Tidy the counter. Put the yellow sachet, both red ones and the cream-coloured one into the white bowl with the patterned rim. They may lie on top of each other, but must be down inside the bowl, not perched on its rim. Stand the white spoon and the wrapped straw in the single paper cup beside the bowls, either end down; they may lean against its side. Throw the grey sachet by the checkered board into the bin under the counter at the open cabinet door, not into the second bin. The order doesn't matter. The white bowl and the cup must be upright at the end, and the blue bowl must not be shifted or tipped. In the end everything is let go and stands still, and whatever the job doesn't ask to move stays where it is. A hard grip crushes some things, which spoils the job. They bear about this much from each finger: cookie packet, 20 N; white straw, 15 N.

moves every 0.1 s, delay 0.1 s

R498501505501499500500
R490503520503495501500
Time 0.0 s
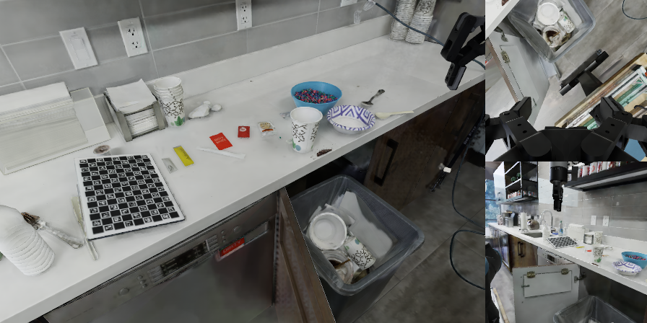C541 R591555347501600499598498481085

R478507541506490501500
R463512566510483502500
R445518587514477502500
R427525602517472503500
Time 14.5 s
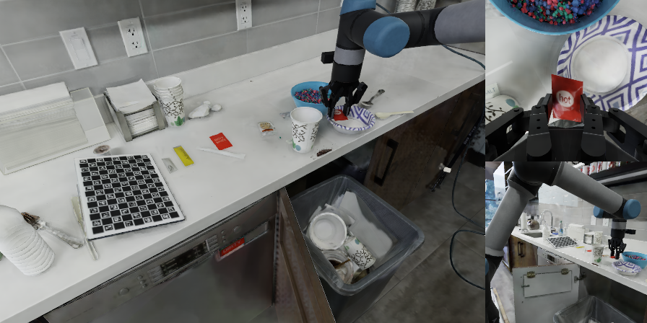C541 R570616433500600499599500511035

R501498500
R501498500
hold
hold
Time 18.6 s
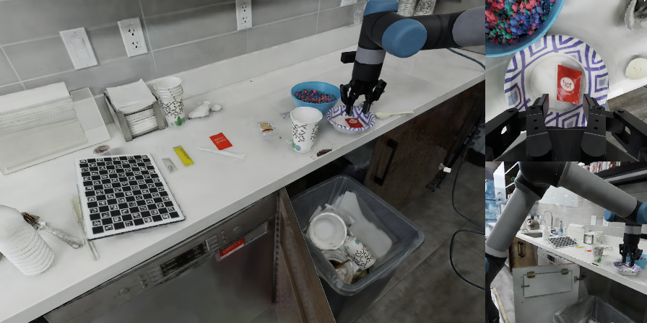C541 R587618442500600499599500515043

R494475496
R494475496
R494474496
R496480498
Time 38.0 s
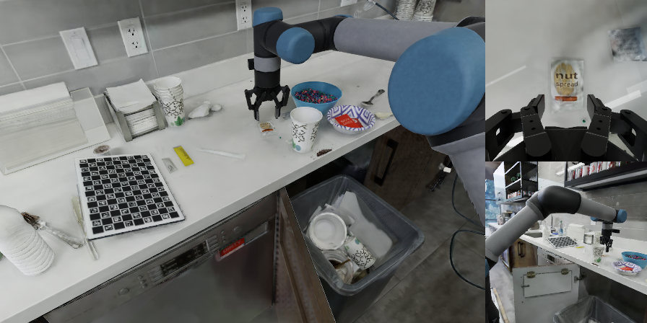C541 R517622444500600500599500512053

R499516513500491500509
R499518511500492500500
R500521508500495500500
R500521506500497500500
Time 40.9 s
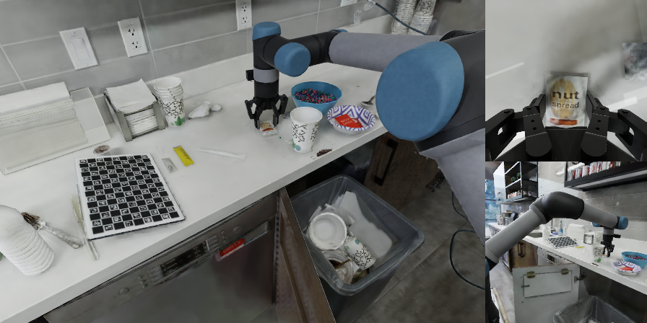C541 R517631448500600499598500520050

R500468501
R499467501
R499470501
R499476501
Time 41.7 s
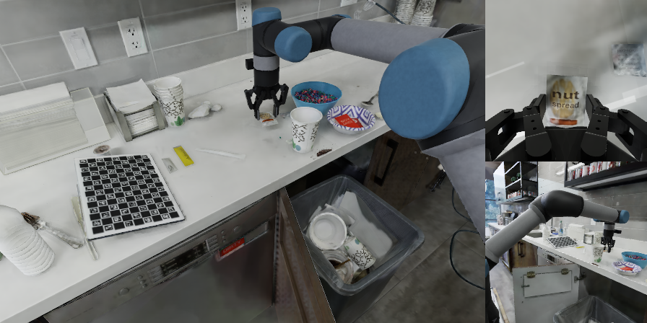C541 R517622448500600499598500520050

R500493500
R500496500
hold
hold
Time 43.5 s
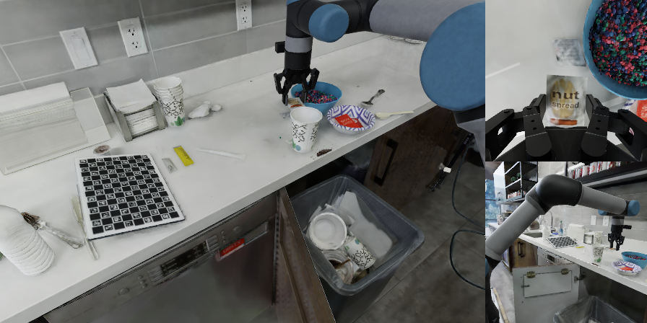C541 R543610450500600499598500518050

R602464482
R611463473501502500500
R595470472
R571477477
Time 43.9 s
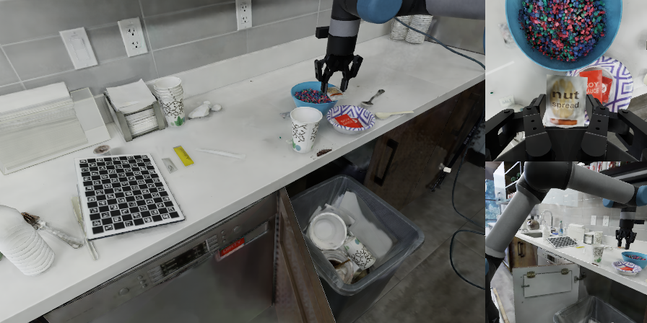C541 R571601446500600499599500516050

R547485484
R526490490
R513494495
R507496498
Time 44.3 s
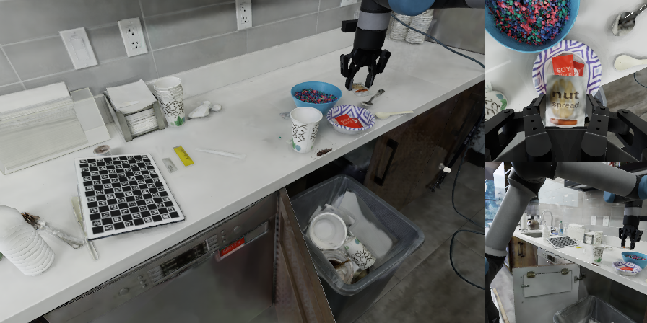C541 R584597441500600500599500515050

R503497499
R502497500
R501498500
hold
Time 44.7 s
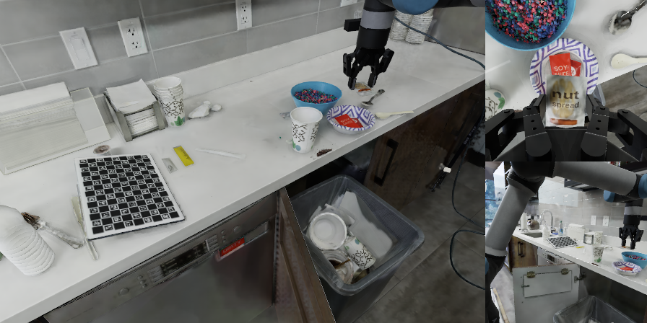C541 R585596441500600500599500515050

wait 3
R497518504
R493558511
R490596515
R489607514
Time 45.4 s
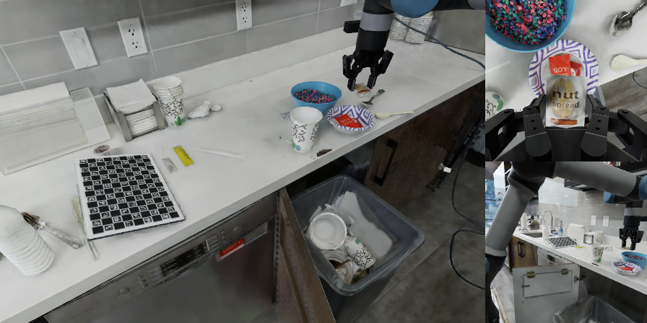C541 R585600442500600500599500515050

R491588510
R493561505
R496536502
R497519500
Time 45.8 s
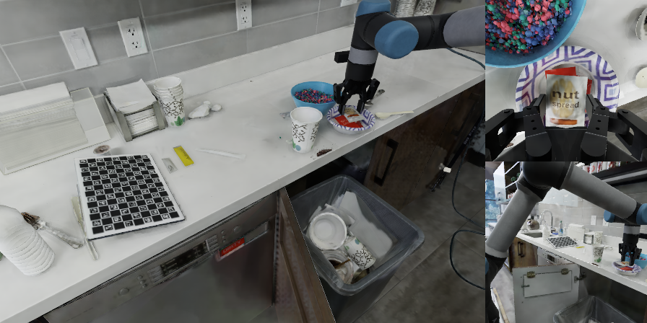C541 R583621445500600501599500515050

R498510499
R499502499
R500497499
R501494500
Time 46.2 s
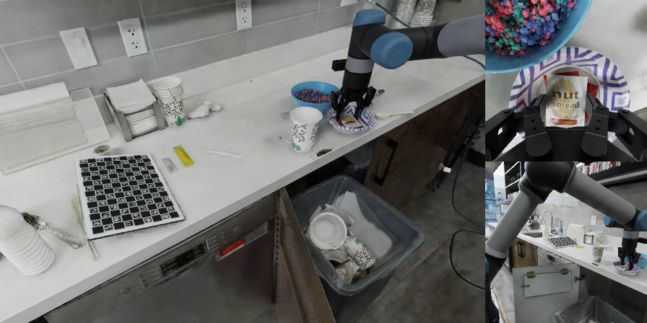C541 R582626445500600500599500515050

R501494500
R501494500
R501494501
R501494501
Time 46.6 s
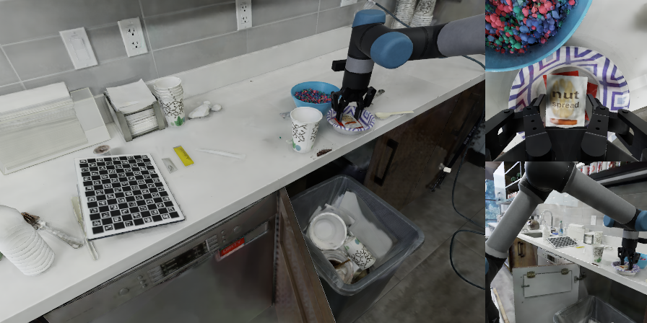C541 R582626444500600499599500515050

R501496501
R500497501
hold
hold
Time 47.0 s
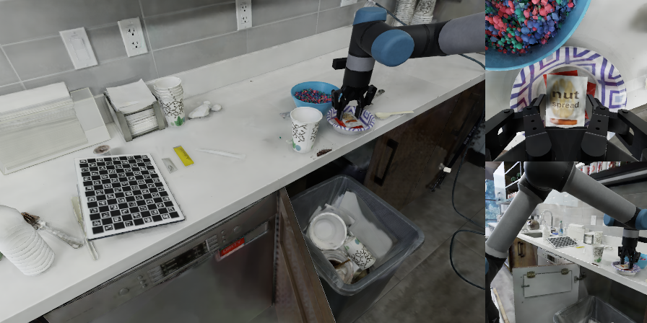C541 R582625445500600500599500515050

hold
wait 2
R500501500500501500508
R500501500500501500508
R500501500500501500508
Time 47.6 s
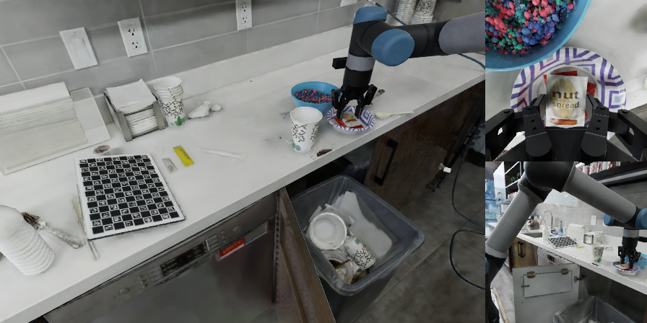C541 R582624445500600500599500515050

R500501500500501500508
R500495500
R500489500
R500484500
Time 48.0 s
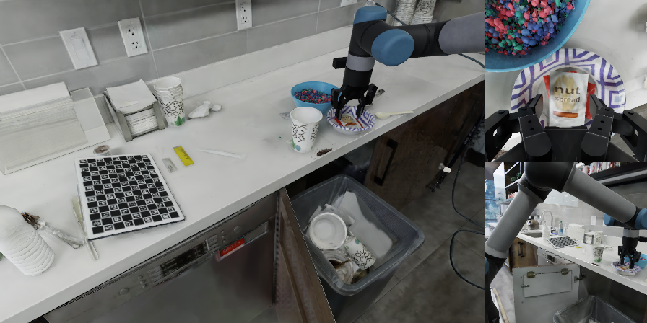C541 R582624445500600500599500514058

R500479500
R500479500
R500483499
R500488499
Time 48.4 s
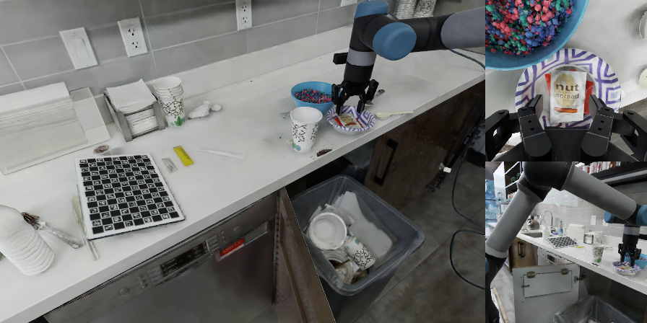C541 R582620445500600500599500514058

R500492499
R500495500
R500497500
R500498500
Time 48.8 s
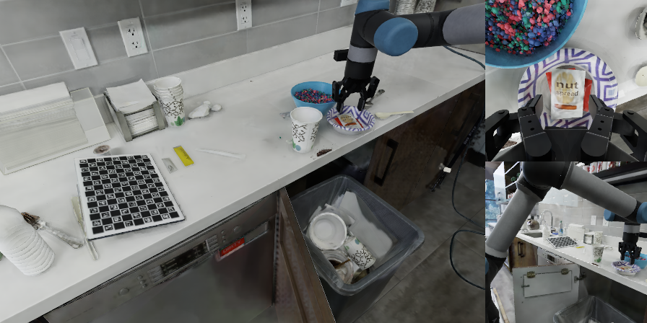C541 R582618445500600500599500514058

hold
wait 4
R501500500500499500500
R503500501500497500500
R506500503500494500500
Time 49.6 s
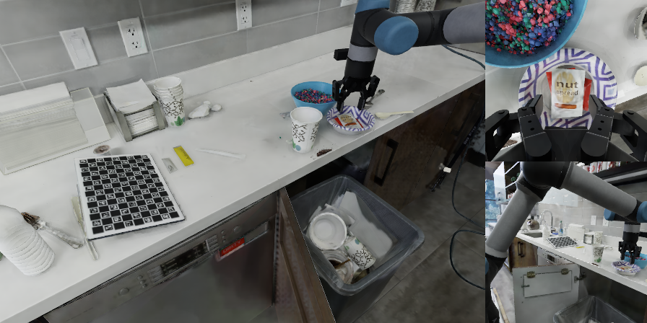C541 R582618445500600500599500514058

R510501505500491500500
R515501507500487500500
R519501509499484500500
R524502511499480500500
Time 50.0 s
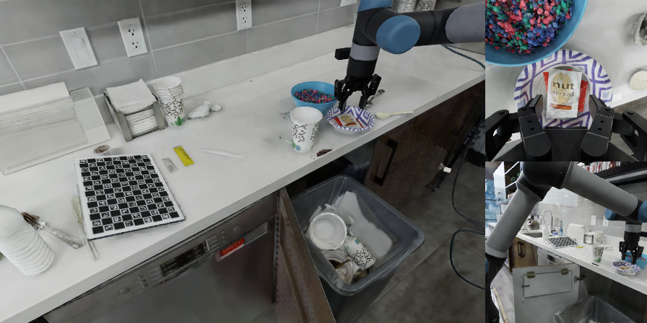C541 R585617446500600501598500521058

R528503512499477500500
R532504514499473500500
R535504514499471500500
R538504515499468500500
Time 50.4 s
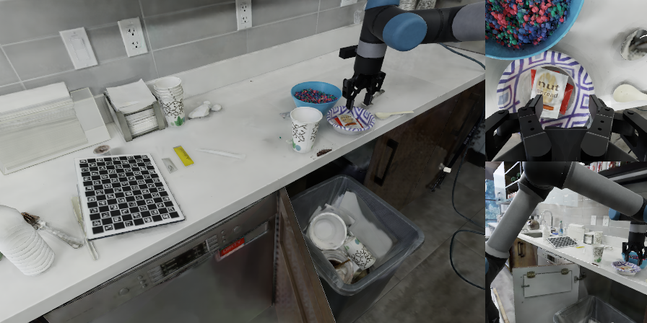C541 R591617449500600500592500539058

R540504515499466500500
R543504516499464500500
R545505516500463500500
R547505515500462500500
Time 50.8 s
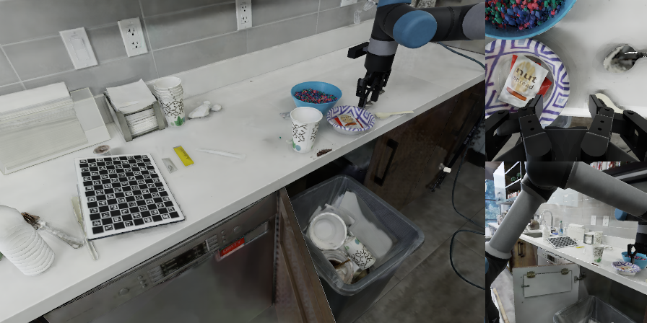C541 R600617452500600500578500562058

R548505515500462500500
R548505514499462500500
R548505514499462500500
R548505513499462500500
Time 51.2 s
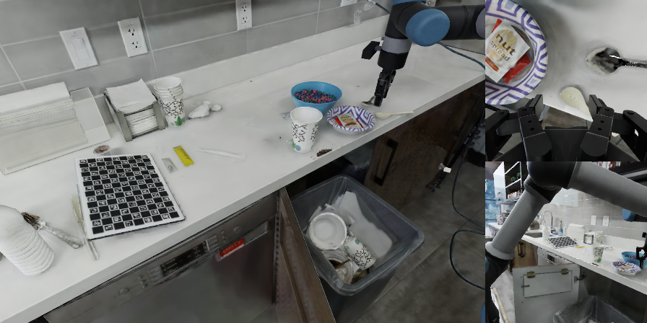C541 R611617456500600501555499584058

R548505511499462500500
R547505510499463500500
R545505509499465500500
R543505508499467500500
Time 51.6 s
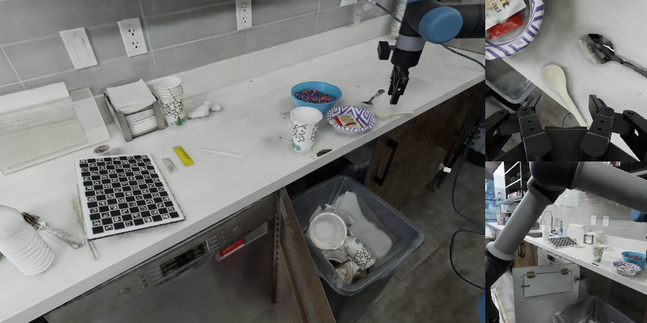C541 R623618459500600500526500597058

R541505507499469500500
R538505506499472500500
R534505505500475500500
R530505504500478500500
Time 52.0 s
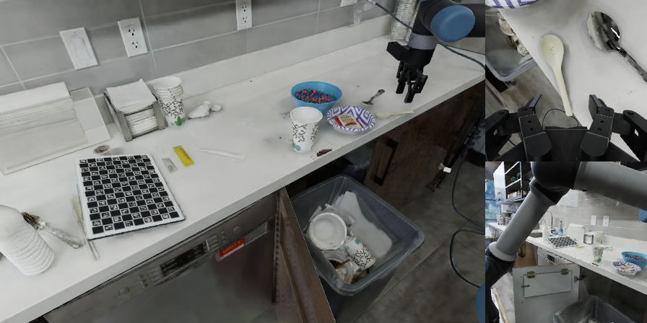C541 R633618461500600500497500600058

R525505503500481500500
R520504503499485500500
R515504502499489500500
R510504501499493500500
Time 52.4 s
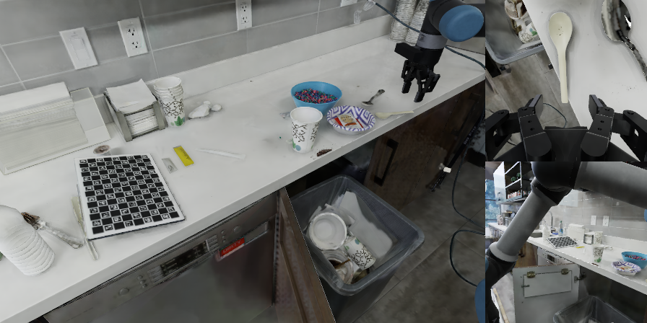C541 R639618461500600500483500599058

R506504501499496500500
R503504500
R502504500
R501504500
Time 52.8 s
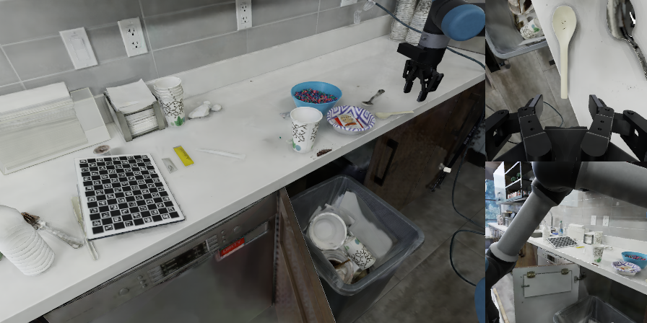C541 R640618461500600500479500598058

R501504500
R501503500
R500502500
hold
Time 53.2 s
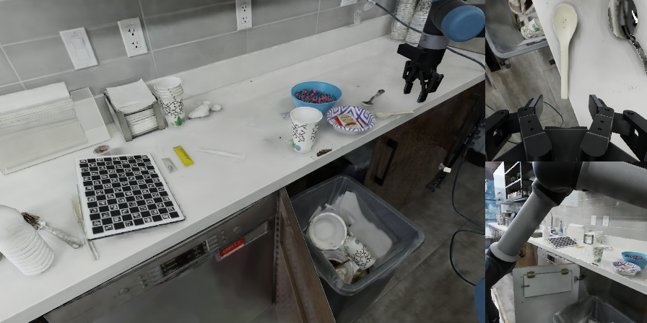C541 R641619461500600500479501598058

hold
hold
hold
R500505499501500500467
R500511499501501500467
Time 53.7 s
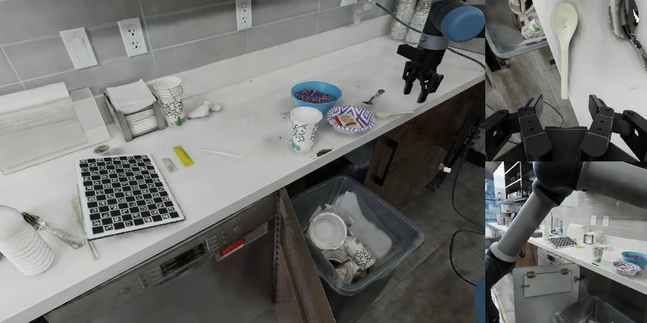C541 R641619461500600499479501598058

R500517498500501500467
R500521498
R500523497500501501481
R500524498500501501495
